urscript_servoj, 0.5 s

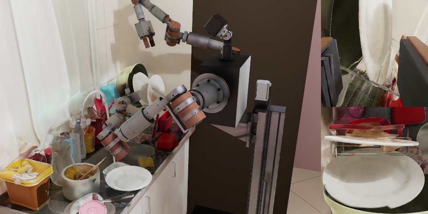R joints 15 91 152 -32 -77 138 159, 498 -353 559, -35 5 -93, 1 100 5, 71. L joints -137 -75 165 -82 43 0 -114, 504 -107 308, 24 -96 -11, -89 -26 38, 28. Camera -372 1655 953, 35 -87 -34, -93 -37 0
servoj([0.2593, 1.5899, 2.6523, -0.5558, -1.3375, 2.4117, 2.7825]) # right
rq_move(2) # right
servoj([-2.3825, -1.3162, 2.8852, -1.4252, 0.7458, -0.0050, -1.9897]) # left
rq_move(157) # left

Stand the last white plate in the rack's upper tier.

rq_move(1) # right
servoj([-1.9918, -1.2265, 2.7785, -1.7637, 0.9138, 0.1750, -1.9110]) # left
rq_move(159) # left
